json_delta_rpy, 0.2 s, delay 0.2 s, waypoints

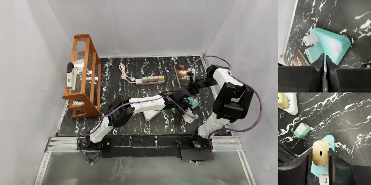R 306 -282 121, 15 76 -63, 88 -39 -26, 27. L 212 -280 97, -1 -76 -65, -49 57 -66, 0. Camera -121 9 845, 51 2 -86, 0 -100 -3

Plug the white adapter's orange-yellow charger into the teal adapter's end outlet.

{"right": {"position": {"x": 3.0, "y": 0.1, "z": -10.9}, "rotation": {"roll": -0.8, "pitch": -2.6, "yaw": 0.0}, "grip": 0.00}, "left": {"position": {"x": 2.9, "y": -10.2, "z": -39.6}, "rotation": {"roll": 1.5, "pitch": 0.4, "yaw": 0.0}, "grip": 0.01}}
